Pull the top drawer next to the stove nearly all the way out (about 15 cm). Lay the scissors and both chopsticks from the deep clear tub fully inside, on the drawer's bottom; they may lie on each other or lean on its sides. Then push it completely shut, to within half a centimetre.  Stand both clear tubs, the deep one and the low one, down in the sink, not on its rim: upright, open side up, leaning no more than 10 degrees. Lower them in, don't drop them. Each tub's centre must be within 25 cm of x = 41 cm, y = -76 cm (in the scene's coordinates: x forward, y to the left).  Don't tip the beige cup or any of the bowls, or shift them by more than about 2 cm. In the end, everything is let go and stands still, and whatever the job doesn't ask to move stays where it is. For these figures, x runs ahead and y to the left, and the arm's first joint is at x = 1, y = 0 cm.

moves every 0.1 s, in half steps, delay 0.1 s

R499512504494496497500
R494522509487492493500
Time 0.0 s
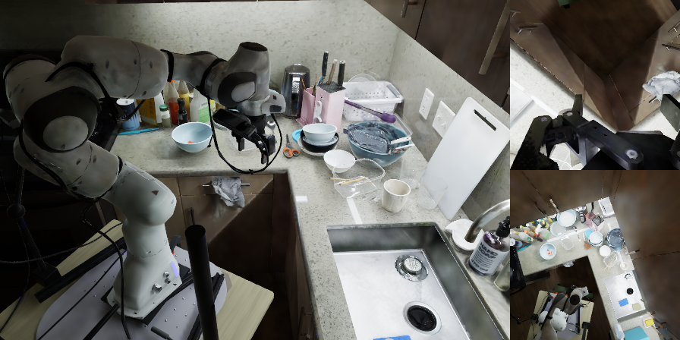C537 R497661475499600506425495566089e407572396

R490548521476480482487
R486568534463472472487
R478590551455460460479
R471602564451452453489
R462604574455442448478
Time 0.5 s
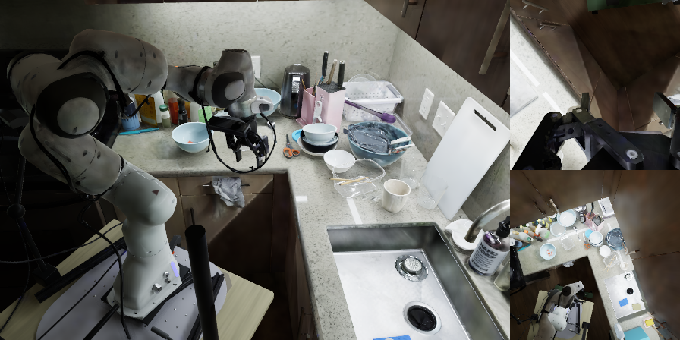C537 R494673480517597485415522548065e409570404

R453600580461436448489
R441590584471430450479
R428584589477426452488
R410580591485422455479
R395578594489420459489
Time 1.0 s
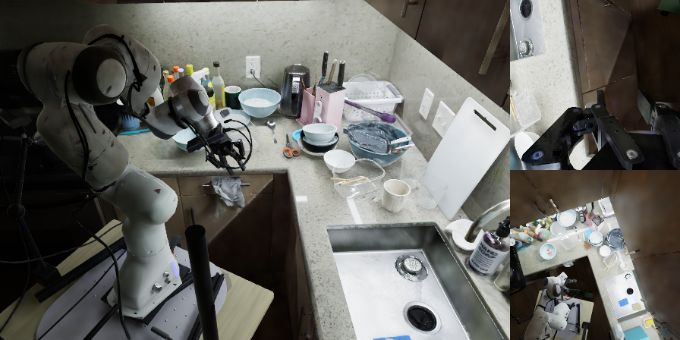C537 R483689494553582480416555503044e412567417

R376578591495420465487
R363576590498420470500
R352576587502422477500
R343578585504424482500
R336578578507428487500
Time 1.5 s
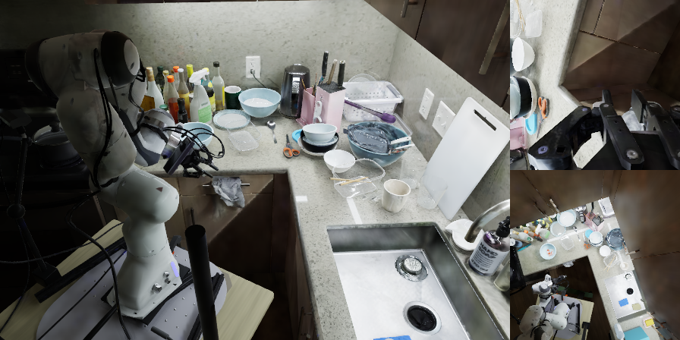C537 R456704512573566516445572458030e414567432

R333576572508432489500
R330574572508438491500
R326574574510440496500
R322576572510444498500
R319580567510446501500
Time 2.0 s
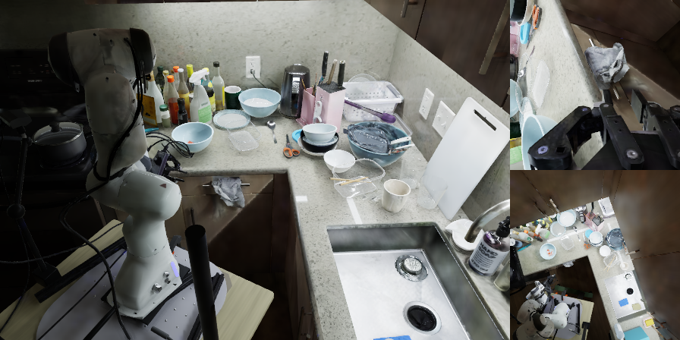C537 R425717523562560550472576442030e417572450

R317582560509450506500
R316584555507452507500
R320584548506454508500
R323582545507456510500
R334580537506460511500
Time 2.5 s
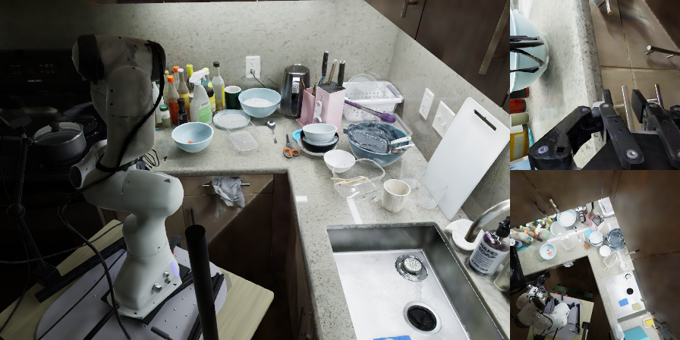C537 R395729530542560568489578438030e417582471

R345576534506462511500
R360572529504466510500
R370566525504470510500
R387558522504474510500
R397552520504476510500
